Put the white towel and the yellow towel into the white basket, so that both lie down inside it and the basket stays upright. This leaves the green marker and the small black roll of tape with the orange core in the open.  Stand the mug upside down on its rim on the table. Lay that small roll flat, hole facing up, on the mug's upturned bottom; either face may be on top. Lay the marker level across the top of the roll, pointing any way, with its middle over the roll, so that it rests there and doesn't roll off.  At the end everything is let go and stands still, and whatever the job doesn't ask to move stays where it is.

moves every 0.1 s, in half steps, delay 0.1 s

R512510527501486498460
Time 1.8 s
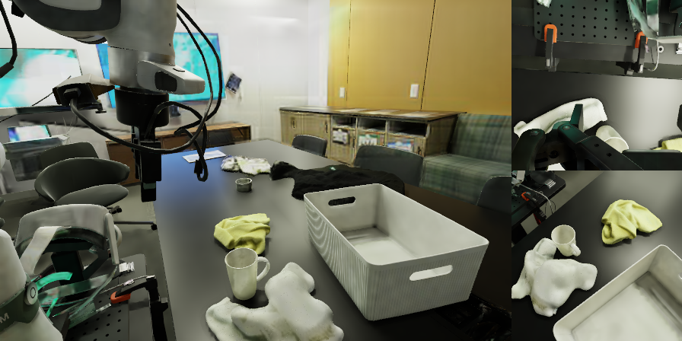C517 R447542353480598505453485587088e353450304

R522522556502472497460
R540538598504452495460
R550550629504436495460
R560558650504428495469
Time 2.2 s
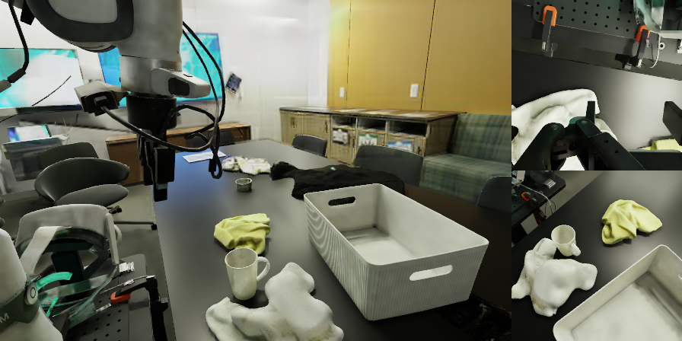C517 R450545360483598504440486579062e359448305

R567560660504424495478
R571562664502422497487
R574564664502422497500
R576564665502422497500
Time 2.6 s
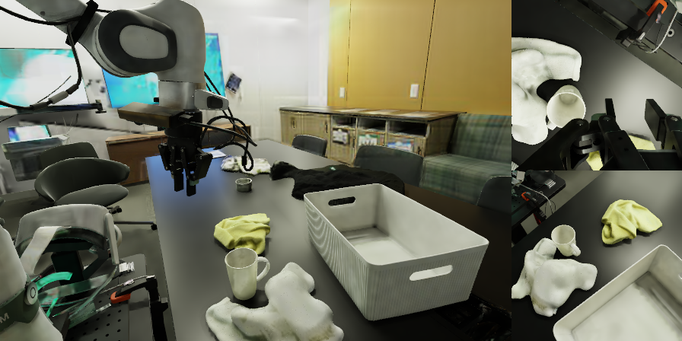C517 R458555384488599500412489546035e382439316

R577564663502422497500
R580566663504420495500
R581566662503420492500
R583566663502420491500
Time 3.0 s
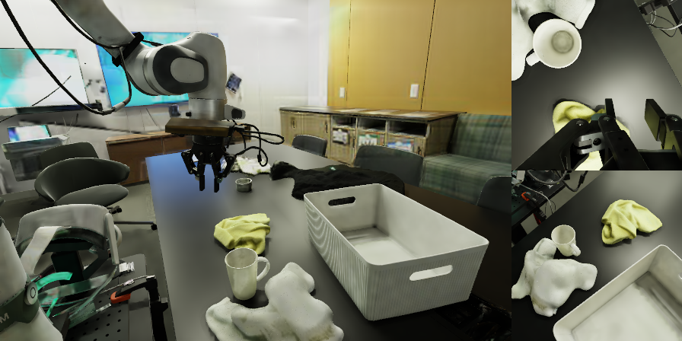C517 R466562405491600499401491513035e399438331

R583566663502420491500
R581566664503420490500
R582566667505420491500
R573582645503430492500
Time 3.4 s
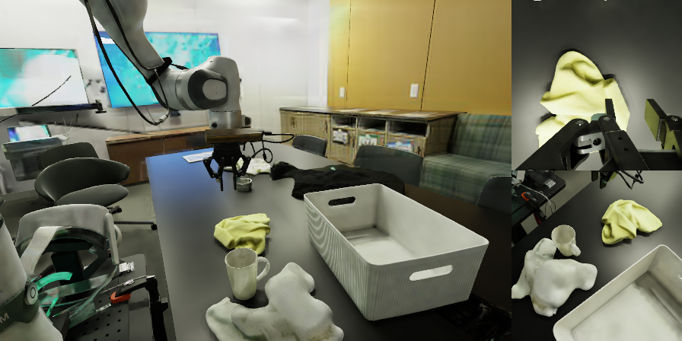C517 R475571427496600499404496474035e414443348

R565596624503442492500
R549594583502462494500
R536582551501476496500
R525550530500488497500
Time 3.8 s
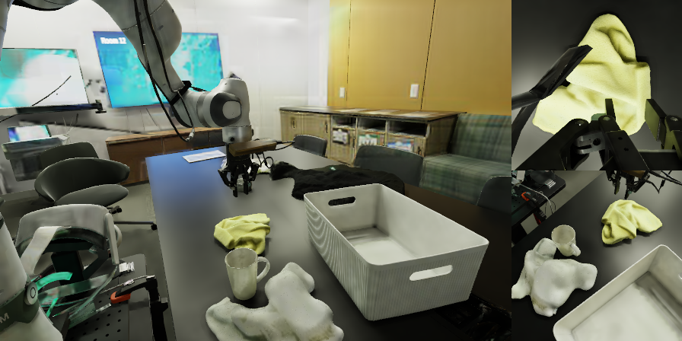C517 R482584442498600500414498449035e425453361

R518520519501492496500
R516498515501494496500
R513490513501494496500
R513490510501496496500
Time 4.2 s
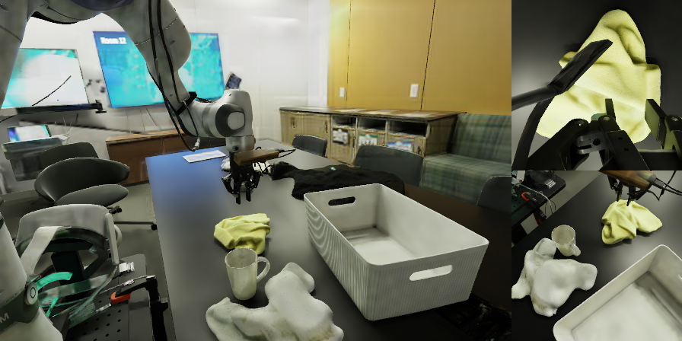C517 R483590444498600499415498447035e428456365

R509492507
R506496505
R505498504
hold
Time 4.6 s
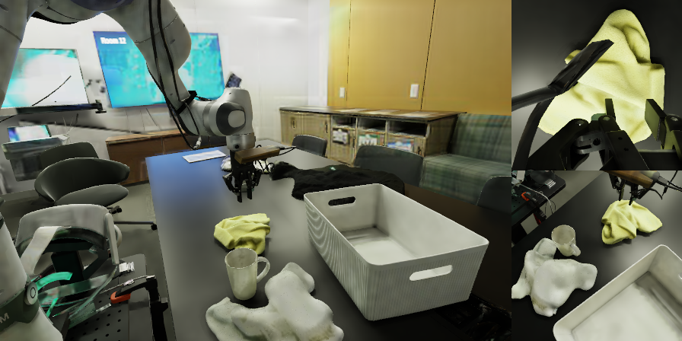C517 R484589445500600500416500446035e428457365

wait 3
R501524498500498500500
R500548500
R500568500500496500500
R500580500500494500500
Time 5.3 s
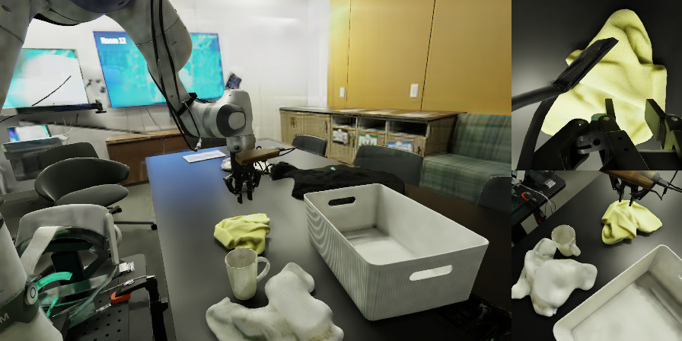C517 R484591445500600500417500445035e429458366

R500578500
R502570501
R503560502
R505554504
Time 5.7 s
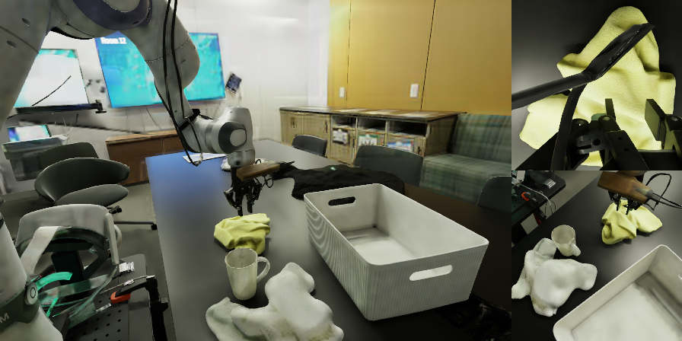C517 R484603445500600499418499443035e432463369

R505550507
R505550507
R505544507
R505538504
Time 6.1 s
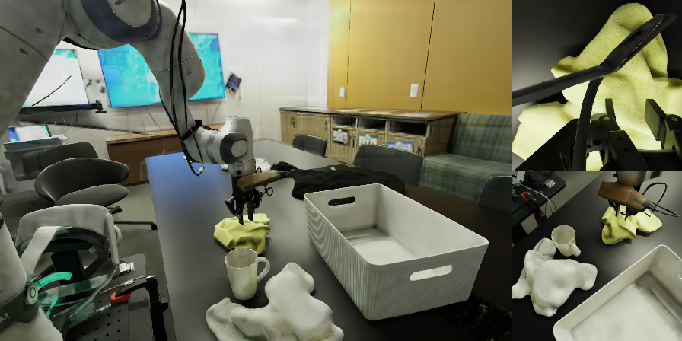C517 R484611445499600499418499442035e435467372

R505524504
R505512504
R505504504
R503502502
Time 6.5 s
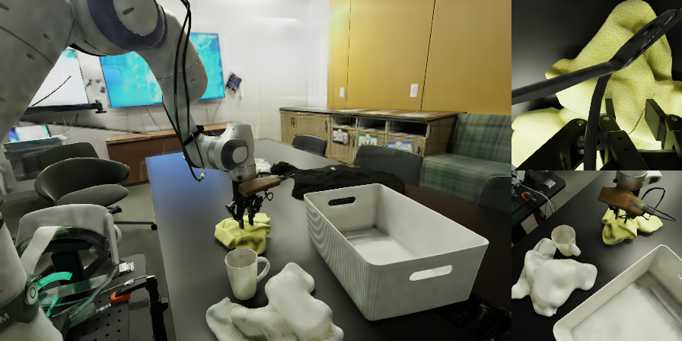C517 R484613445500600499418499442035e436469374

R503502502
hold
hold
hold
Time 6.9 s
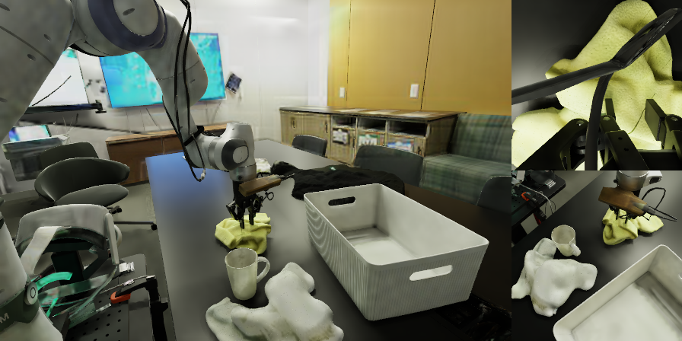C517 R484614445500600500418500442035e436469374

hold
hold
R498502499500502500465
R498500499500500500465
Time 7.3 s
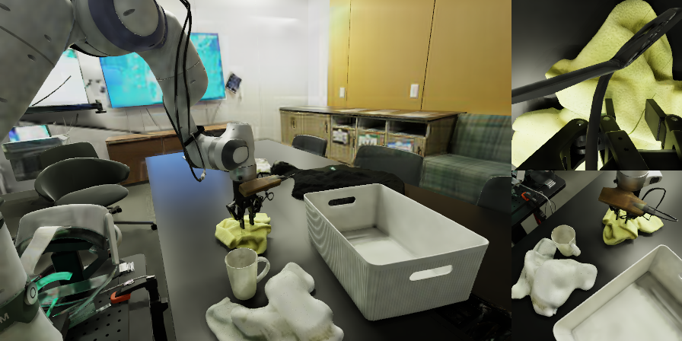C517 R484614445500600500418500443033e436469374

R498500499500500500467
R497502498499500502476
R497504495499500502486
R495504493499500502490
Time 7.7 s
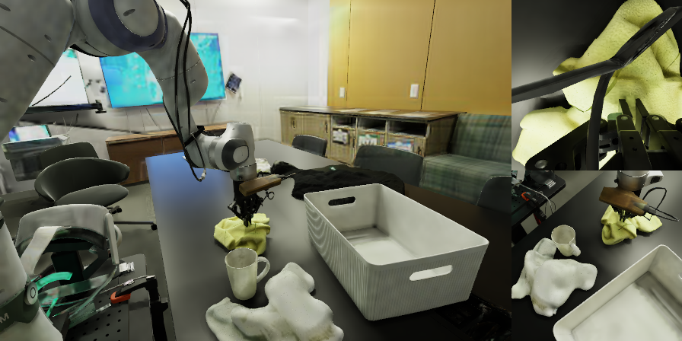C517 R485613446500600500418500443009e436469374

R497502495499500502490
R495502496499500502490
R497502495
R495502496
R495500496
R495500496
R495464496
R495428496
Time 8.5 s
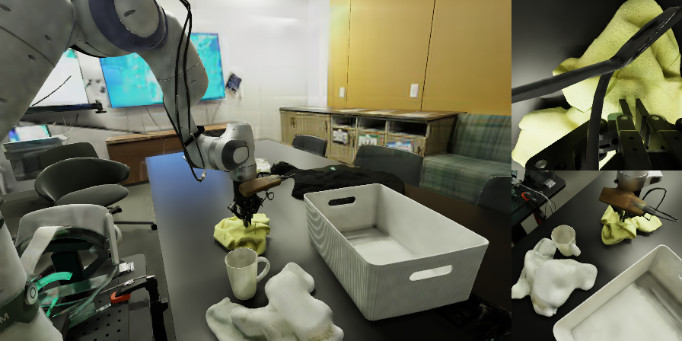C517 R485614446500600500418500443009e436468373

R495372496
R497322498
R495284496
R493268492
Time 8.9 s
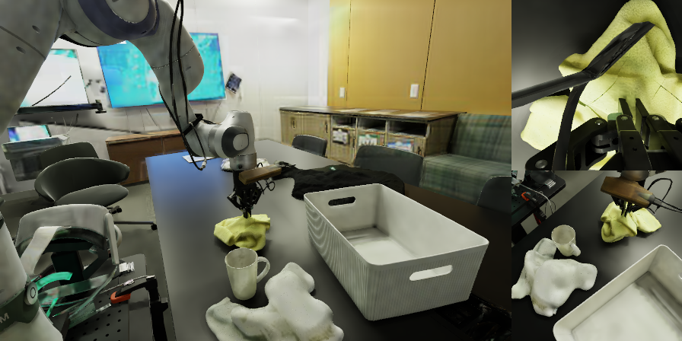C517 R486598446500600498418500443009e432462369

R492266488
R494274485
R520292475505496504490
R548306469505492504490
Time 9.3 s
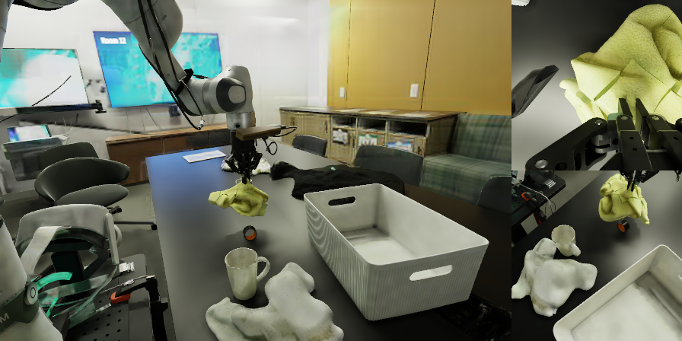C517 R487566445502600498417500444009e424451358

R591344453505490504490
R624378443503488505490
R648418436505486504490
R661442436506484502490
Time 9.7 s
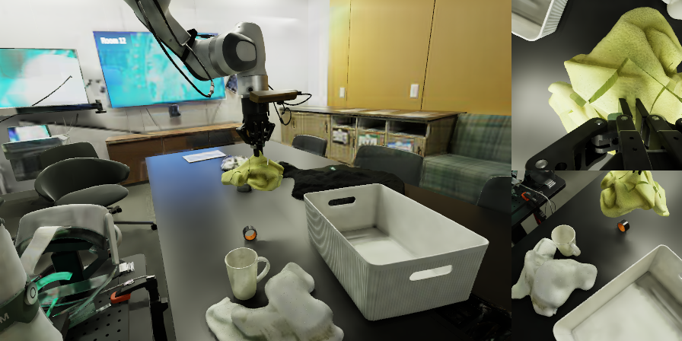C517 R504546434503600497419501441009e423448352

R667462441507484501490
R669474445508484499490
R671480449508484496490
R674484452509484495490
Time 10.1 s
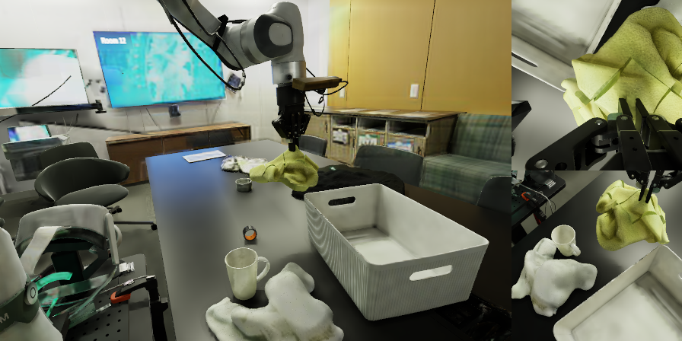C517 R526543422506600498422503437009e430451351

R675484453509484492490
R678484453510484490490
R681482452512484489490
R685482453512484489490
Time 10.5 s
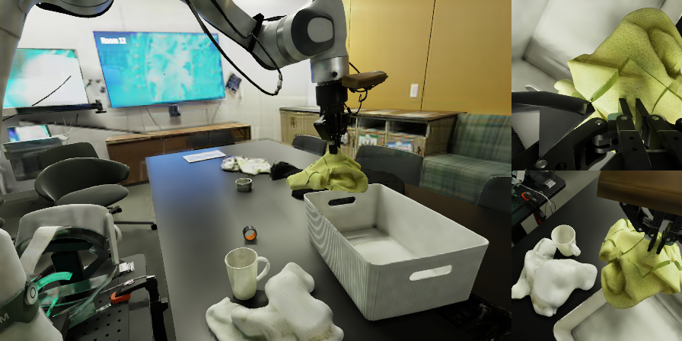C517 R554544409512599500426509433009e443460351

R676482459512486489490
R664484464510486490490
R625484482511488493490
R594482498509490495490
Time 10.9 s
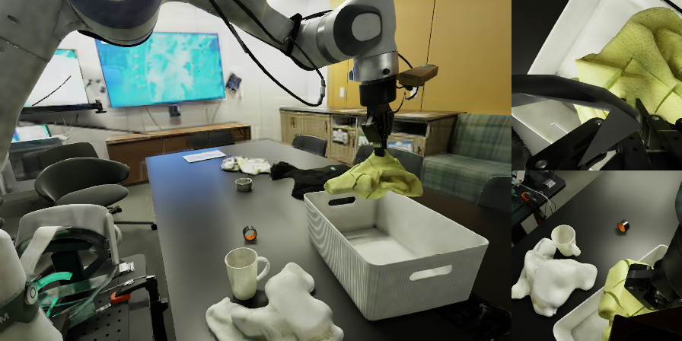C517 R577544398517599502430514430009e454471350

R557480512510490497490
R533476523508492499490
R517474524508492499490
R510474523508492499490
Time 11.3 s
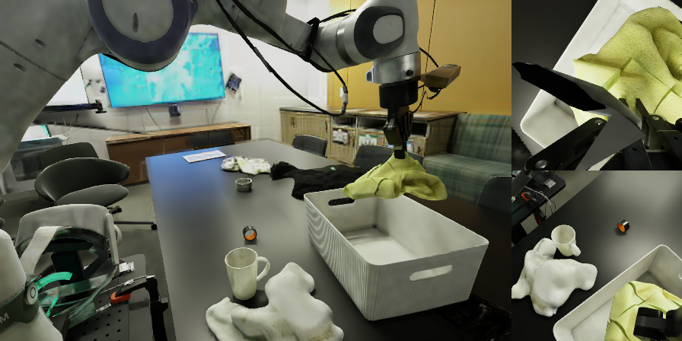C517 R583545397518598503430515430009e459478350

R505474519508494499490
R502476520507494501490
R503478515506494499490
R503486510
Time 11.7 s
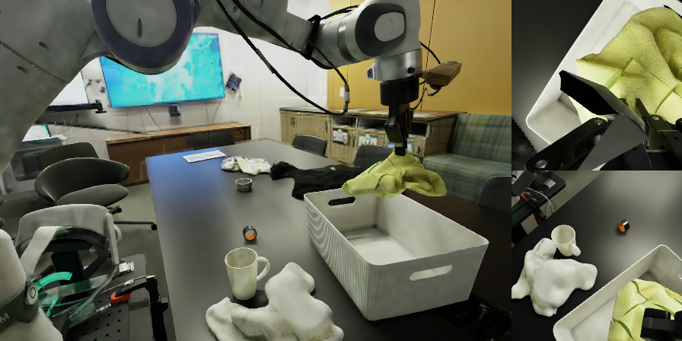C517 R584543399518598505432517429009e460479351

R503494505
hold
hold
hold
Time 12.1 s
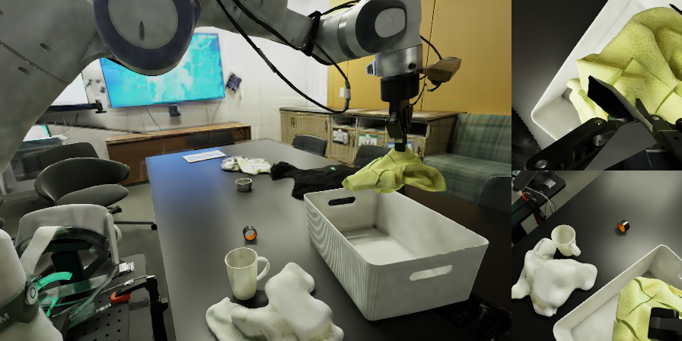C517 R584541400519598507433518428009e460480351

hold
hold
hold
R498534499500502503490
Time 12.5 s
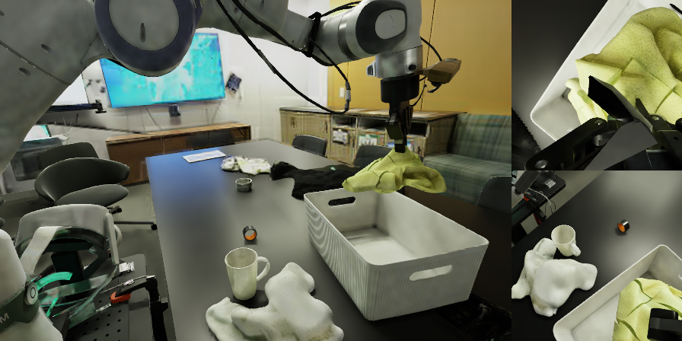C517 R585542400518598507433518428009e461481351

R498570499
R498616499498502506490
R501650498498502506490
R506668499499502504490
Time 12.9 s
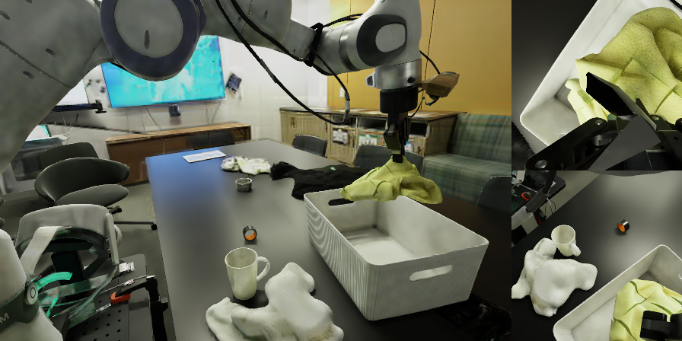C517 R584551400515599506433515428009e462483351

R507672501498502503490
R508668496499502502490
R509660495499502502490
R513642480
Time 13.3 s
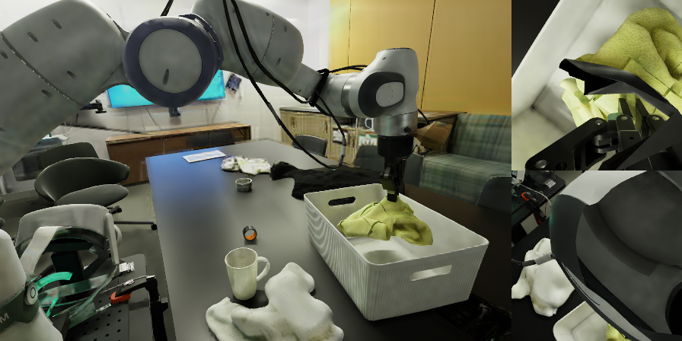C517 R583577400510599504432510427009e465493353

R521626468498502499490
R525610459
R527600453500500497490
R526586464
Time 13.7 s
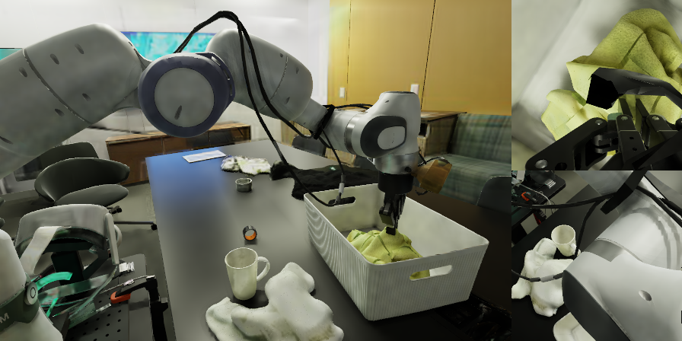C517 R583600394507600503431507428009e469504352

R523574477
R521546493499498494490
R519524502501498493490
R518506507501498493490
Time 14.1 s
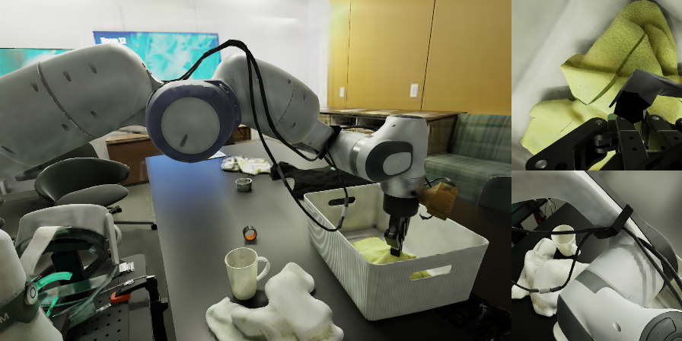C517 R584609390506600503431506428009e470510351

R516498505501498493490
R512498504
R510500503
R507504501
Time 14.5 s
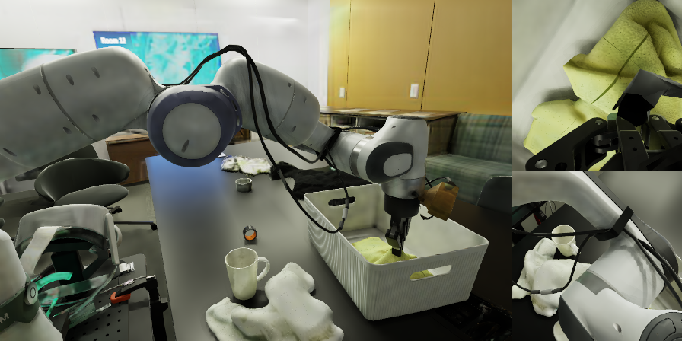C517 R585608391507600503431507428009e470511351

R504504498
R501504498
R500504497
hold
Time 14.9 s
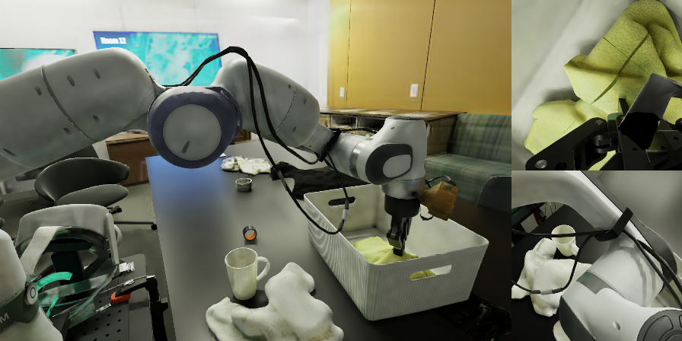C517 R586609391509600503432509428009e470512351

hold
hold
hold
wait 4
R498496499499502502526
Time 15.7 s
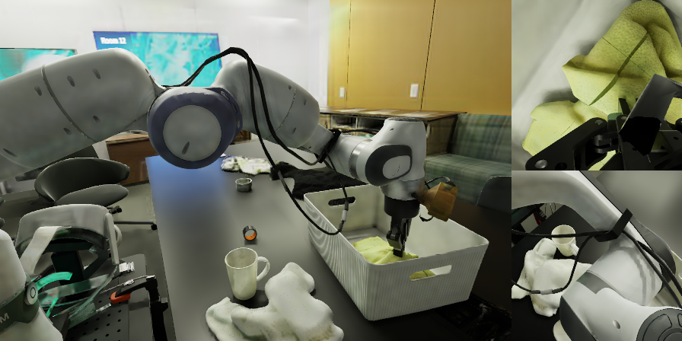C517 R586609391509600503432509427009e470512351

R498496499499502502526
R493460502499502502526
R489426504499502502517
R471386536500500503508
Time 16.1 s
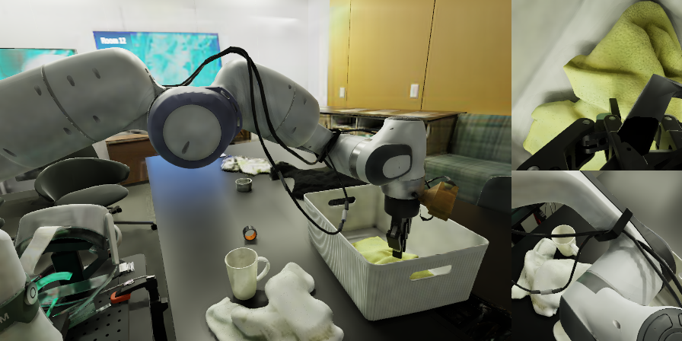C517 R586608391510599503432509427031e470510351

R453358565
R429348592498502506500
R412350604495504506500
R383376563495518509500
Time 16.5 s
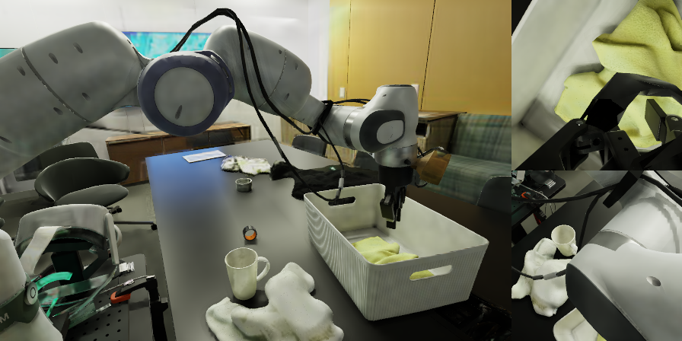C517 R584589402512599506432512428036e467499353

R396422522495520509500
R373440473494532511500
R355460425496548512500
R334470396497560510500
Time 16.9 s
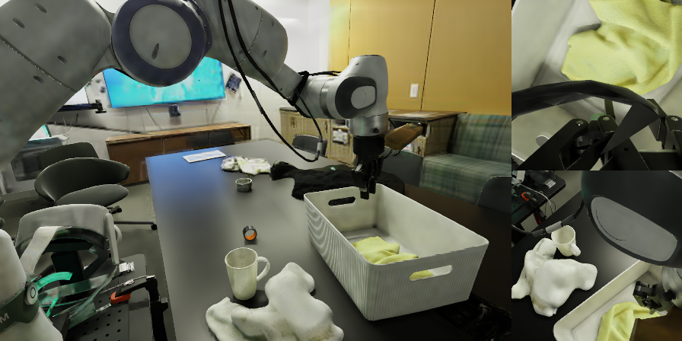C517 R568574409509600504422509438036e457479354

R315472379498566509500
R296476371500570510500
R280486368500572513500
R273494368502572514500
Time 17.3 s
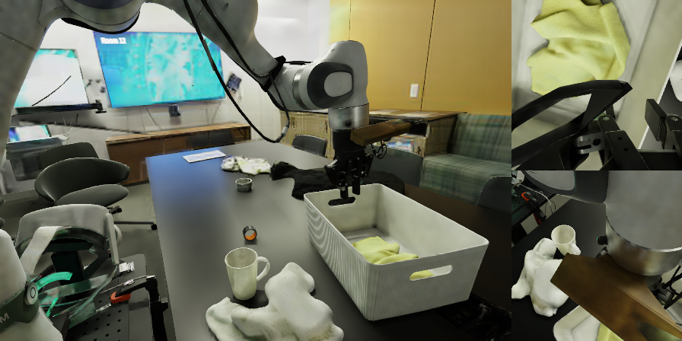C517 R551569397508600500408507462036e445461349

R282490375504572511500
R296478384505572507500
R322492399508566503500
R344512414509560502500
